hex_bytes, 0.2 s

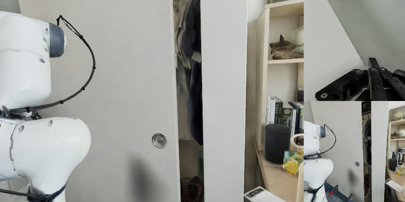R -666 237 1000, -4 64 77, -82 -46 34, 0. Camera 481, -1 17 99, 100 7 0

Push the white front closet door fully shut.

7BC73A7BB7F180B801FF0
